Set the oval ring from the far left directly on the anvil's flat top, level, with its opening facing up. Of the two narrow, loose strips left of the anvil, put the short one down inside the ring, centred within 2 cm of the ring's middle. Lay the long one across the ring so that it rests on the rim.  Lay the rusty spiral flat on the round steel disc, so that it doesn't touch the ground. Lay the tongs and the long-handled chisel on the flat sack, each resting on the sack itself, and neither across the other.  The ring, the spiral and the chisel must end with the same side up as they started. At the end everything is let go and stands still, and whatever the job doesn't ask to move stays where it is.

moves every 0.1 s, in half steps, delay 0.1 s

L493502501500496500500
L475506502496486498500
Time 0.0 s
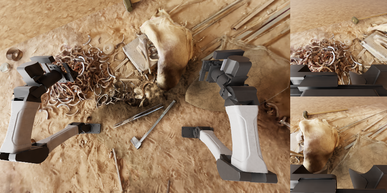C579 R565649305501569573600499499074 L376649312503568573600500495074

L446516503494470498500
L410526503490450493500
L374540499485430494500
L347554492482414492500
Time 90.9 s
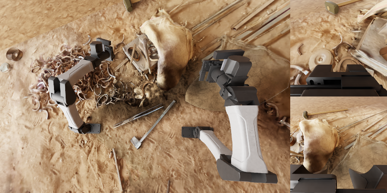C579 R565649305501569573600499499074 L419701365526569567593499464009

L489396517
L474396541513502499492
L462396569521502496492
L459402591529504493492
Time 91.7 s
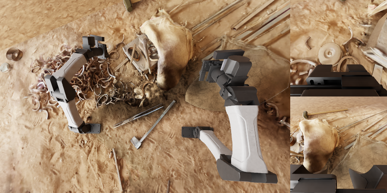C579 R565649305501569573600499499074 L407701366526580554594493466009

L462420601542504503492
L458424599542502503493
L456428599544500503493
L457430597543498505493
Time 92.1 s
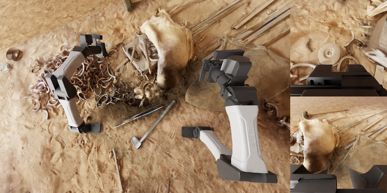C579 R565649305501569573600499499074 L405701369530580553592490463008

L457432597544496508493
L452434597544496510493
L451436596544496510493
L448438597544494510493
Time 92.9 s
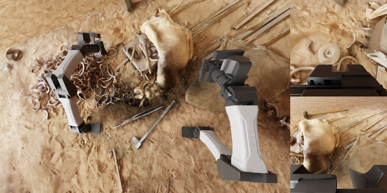C579 R565649305501569573600499499074 L403700372534578552591487461008

L454440587544492514493
L454440587544492514493
L454440587542492513493
L454440587544492514493
L454440587544492514493
L467454562534494517493
L478466536526496520493
L488478512518498523493
L491482505516498524493
L490466504518498523493
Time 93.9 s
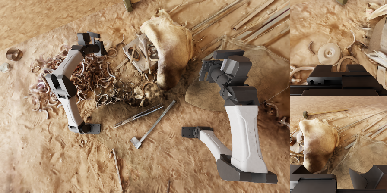C579 R565649305501569573600499499074 L403701372533578554591488461008

L487452501520496519493
L488434502522496514493
L490416504524496510493
L495400513527496507493
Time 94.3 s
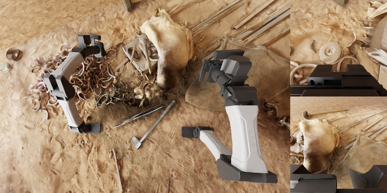C579 R565649305501569573600499499074 L402701370529578556592492463008

L498386521533496503493
L502378527534498501493
L505370535537500500493
L507370544539500499493
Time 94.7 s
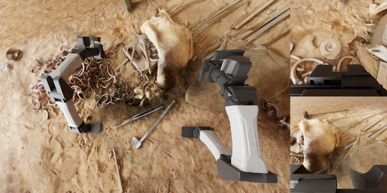C579 R565649305501569573600499499074 L400701366526579555593493464008

L507370544539500499493
L509370545539500499493
L509370545539500499493
L508370547539500499493
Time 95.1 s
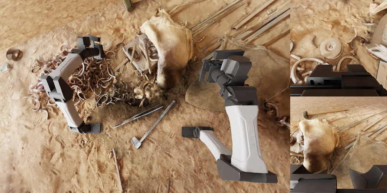C579 R565649305501569573600499499074 L400701366526580554593493464008

L508370547539500499493
L511374546539502499493
L512384544538502497493
L514404539532502496493
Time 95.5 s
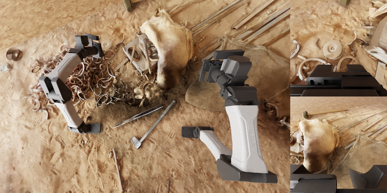C579 R565649305501569573600499499074 L399696367525578557594496465008

L514436534525504498493
L512472523514504497493
L507496514506502500493
L503502508
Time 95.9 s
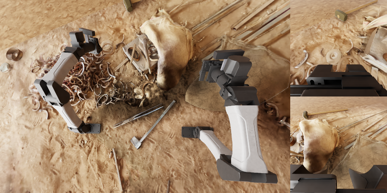C579 R565649305501569573600499499074 L401684371526570567593499464008

L502504505
L500506504
L498506504
L499506502
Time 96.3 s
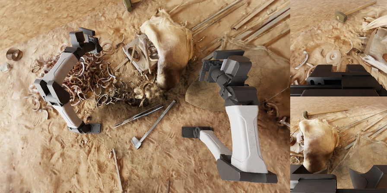C579 R565649305501569573600499499074 L401684371526569567593500464008

L499506502
L499506502
L499506502
L499506502
L499506502
L500508500
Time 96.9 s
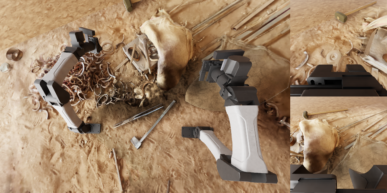C579 R565649305501569573600499499074 L401683372526569568593500464008

L500510500
L501512498
L501510498
L501508498
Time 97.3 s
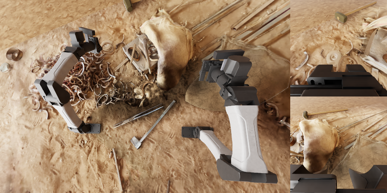C579 R565649305501569573600499499074 L401684372526569568593500464008

hold
hold
hold
L497500503497496497493
L493500506498492495493
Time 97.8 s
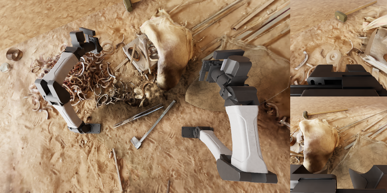C579 R565649305501569573600499499074 L401684372526569568593500464008

L490500509496488494493
L486502507492484492493
L483502510491480490493
L479506504489478489493
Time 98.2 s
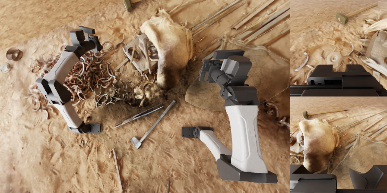C579 R565649305501569573600499499074 L401683375525568569594499467008

L478510500487478490493
L476512496486478492493
L472512499484478491493
L470512498485478489493
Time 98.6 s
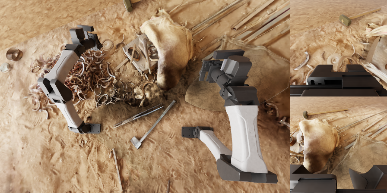C579 R565649305501569573600499499074 L401683377523567570596495474008

L470512500485476489493
L469514496485476489493
L471514496484476491493
L471514496484478491493
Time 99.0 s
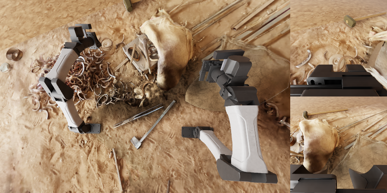C579 R565649305501569573600499499074 L399682379520568570598490482008

L473512497487478490493
L471512496487476490493
L471514496485476489493
L470516500485476489493
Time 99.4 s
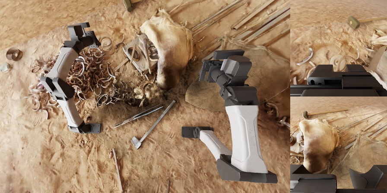C579 R565649305501569573600499499074 L398682381517569570599486490008

L470520498484478491493
L471524496484478491493
L473532493486480492493
L475536492486482492493
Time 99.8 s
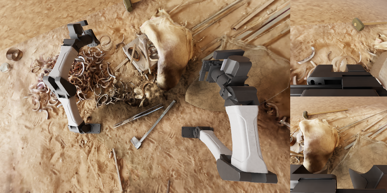C579 R565649305501569573600499499074 L396683384514570570598483498008

L478538491487486495493
L480540491489488495493
L482536492490490498493
L483532495493492497493
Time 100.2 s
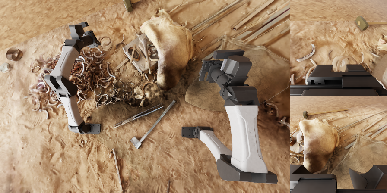C579 R565649305501569573600499499074 L395687384512572569598481502008

L483528495493492497493
L484532496494494498493
L484534496494494498493
L484532497494494498493
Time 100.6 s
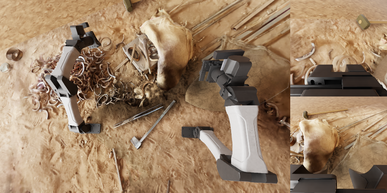C579 R565649305501569573600499499074 L395688384512572568598481503008

L483532495494494498493
L483532493493494497493
L483530493494494498493
L483528493494494498493
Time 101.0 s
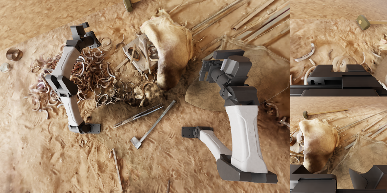C579 R565649305501569573600499499074 L395689384512572569598481503008

L484528491493494497493
L484522491494494498493
L489510495
L495506496
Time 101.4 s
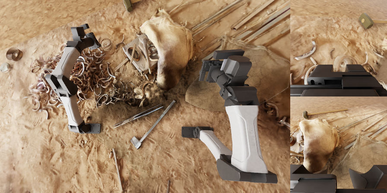C579 R565649305501569573600499499074 L393692384511573567598480506008

L503494499
L506490500
L506490502
L504490502
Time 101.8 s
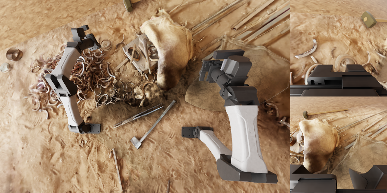C579 R565649305501569573600499499074 L393694383510574566598480507008

L502490501
L502490501
L500490500
L499490502
L499492502
L500492500
L500492500
L500492500
L500492500
L500492500
L499492502
L499492502
L500492500
L501496503
L501500503
L500504504
L500508504
L500514504
L500520504
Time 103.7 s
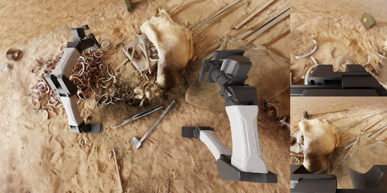C579 R565649305501569573600499499074 L393694384510573567598480507008

L501524503
L501528503
L500532500
L501534498
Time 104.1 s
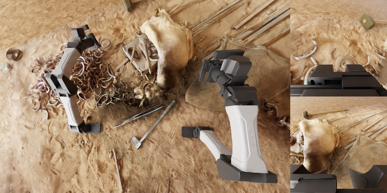C579 R565649305501569573600499499074 L393694384510572568598480507008

L501538498
L501538498
L500532500
L501532498
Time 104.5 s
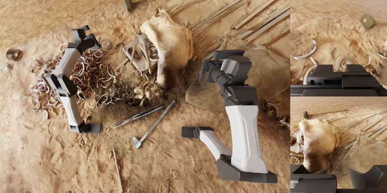C579 R565649305501569573600499499074 L393695384510572568598480507008

L501530498
L500532496
L500530496
L500530496
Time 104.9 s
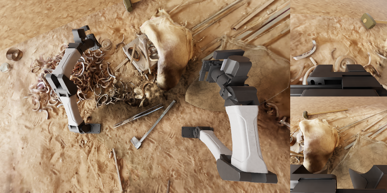C579 R565649305501569573600499499074 L393695385510572569598480507008

L501526498
L501524498
L501524498
L501522498
L501520498
L501516498
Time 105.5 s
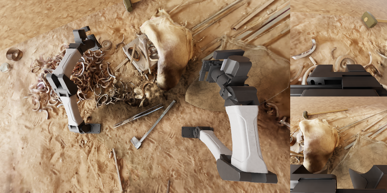C579 R565649305501569573600499499074 L393697384510573568598480507007

L500506500
hold
L500504500
L500506500502500501494
L500508500
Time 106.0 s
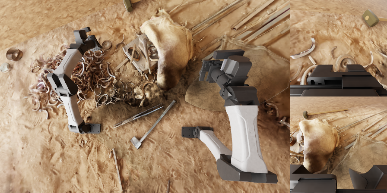C579 R565649305501569573600499499074 L393698384510573568598480507007

L501510498
L500512496
L499514493
L499516491
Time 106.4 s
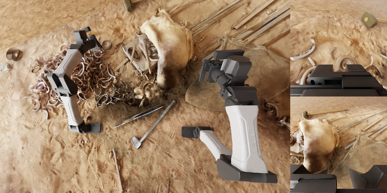C579 R565649305501569573600499499074 L393698385510571569598479506007

L500518489
L498518488
L499518487
L500518485493500501494
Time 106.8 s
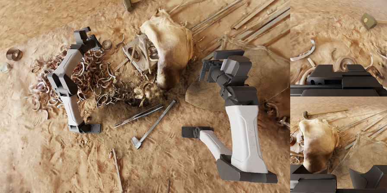C579 R565649305501569573600499499074 L393698386511571570598479506007

L500518485493500501494
L498518484493500501494
L500518485493500501494
L500518485493500501494
L498518484493500501494
L498518484493500501494
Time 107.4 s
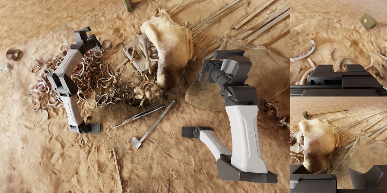C579 R565649305501569573600499499074 L393698386511570571598479506007

L499514482492500503494
L498510480491500507494
L498508480492500509494
L496506479490500513494
L496506479491500511494
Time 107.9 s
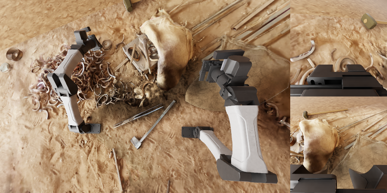C579 R565649305501569573600499499074 L393698386510570571598480506007

L496506479491500511494
L496506479490502509494
L496506479490502509494
L496506479490502509494
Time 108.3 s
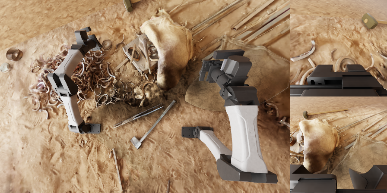C579 R565649305501569573600499499074 L393698386509570571598481507007

L496506479490502509494
L496506479491502507494
L496506479491502507494
L496506479491502507494
L498502475491502507494
L496498472491502507494
L497496471491502507494
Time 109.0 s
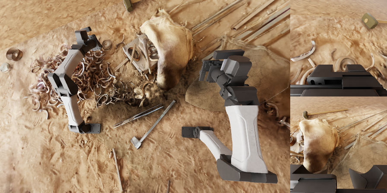C579 R565649305501569573600499499074 L393698386508570571598482507007

L496496468490502504494
L496496468490502504494
L496496468490502504494
L497496471490502504494
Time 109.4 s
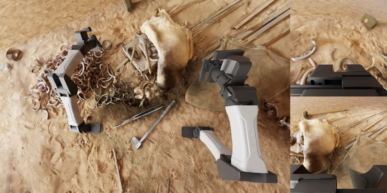C579 R565649305501569573600499499074 L393698386507570572598483507007

L497496471490502504494
L497496471490502504494
L497496471490502504494
L498496473490502504494
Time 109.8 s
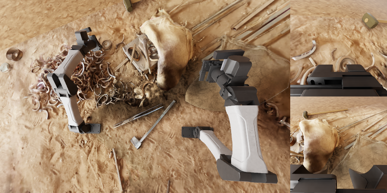C579 R565649305501569573600499499074 L393698386507570571598483507007

L500496480490502502494
L501496487495502502494
L501494492
L502494496
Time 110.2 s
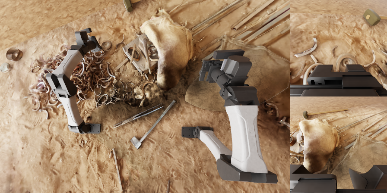C579 R565649305501569573600499499074 L392698383506573568599485507007

L503494499
L504494502
L503494503
L503494503
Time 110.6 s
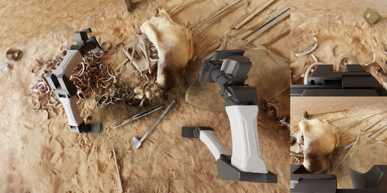C579 R565649305501569573600499499074 L392698382506574567599486507007

L503494503
L503496503
L503494503
L503496503
L503496503
L503496503
L503496503
L503496503
L503496503
L503496503
L501496503501500498515
L503496503501500498515
L503496503501500498514
L498494506
L492492509
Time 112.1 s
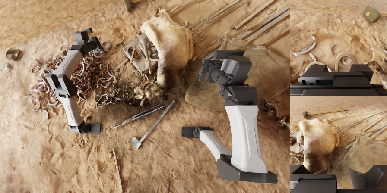C579 R565649305501569573600499499074 L393699381506575566599486507022

L493490512
L493490512
L495490511
L498490510
L498492510
L498492510
L498492510
L498492510
L497496507
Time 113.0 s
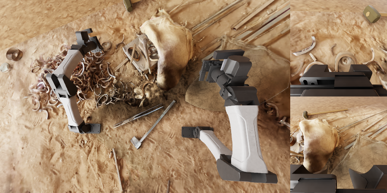C579 R565649305501569573600499499074 L393698381506574567599486506021

L498500506
hold
hold
L503504499
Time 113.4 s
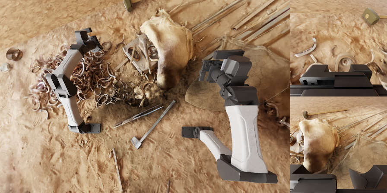C579 R565649305501569573600499499074 L393697382506573568599485507021

L501504498
L501506498
L501506498
L501506498
L501506498
L501506498
L501506498
L501504498
L501504498
L501504498
L501504498
L501504498
L501504498
L501504498
L501504498
L501496498502500501500
L501486498
L501474498507500503500
L499460497511498505500
L498448499515498506500
L497430503516498509500
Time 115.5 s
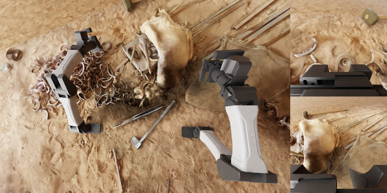C579 R565649305501569573600499499074 L393698382506573568599485507021

L502426516521498511516
L510430524525500513516
L515442530526502515521
L519450532525502517510
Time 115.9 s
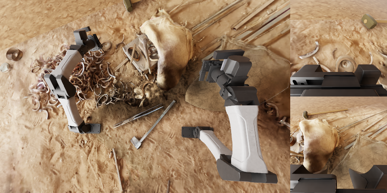C579 R565649305501569573600499499074 L393694384503569572599488507041

L519458536523502516516
L518466540523500516506
L515474546522500514510
L515494547520500515505
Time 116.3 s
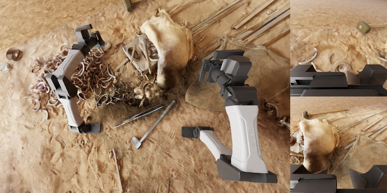C579 R565649305501569573600499499074 L396688388501561579600492505058

L516516544515500515509
L515532537509498515506
L511532524505498513500
L510522522506500511506
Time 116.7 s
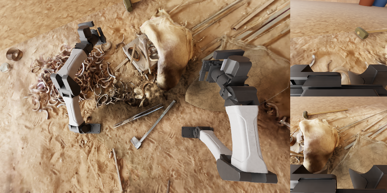C579 R565649305501569573600499499074 L398688395499555584600495505068

L509514519508500512506
L510508524509500510500
L510510524509500510500
L512518518507500509500
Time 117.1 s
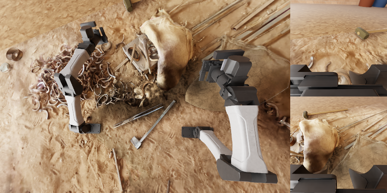C579 R565649305501569573600499499074 L399688397498552585600497505074

L510524513505500509500
L508526508503500508500
L506526507503500508500
L505524504503500508500
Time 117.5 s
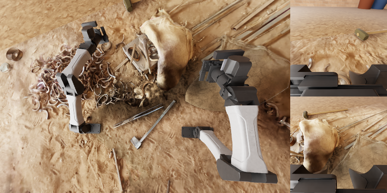C579 R565649305501569573600499499074 L400689399498550587600497504074

L504524502501500509500
L504530500499500508500
L504534495496500509500
L504534495496500509500
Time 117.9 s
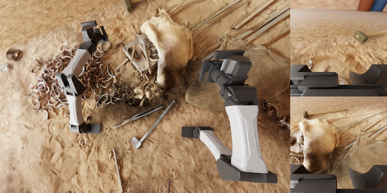C579 R565649305501569573600499499074 L400688400497547588600497505074

L504534495495500507500
L502530494496500505500
L498520495
L495510496
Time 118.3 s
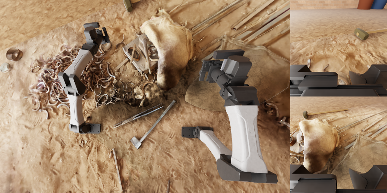C579 R565649305501569573600499499074 L401691400496548587600500504074

L496500500
L497496501
L499494502
L497496501
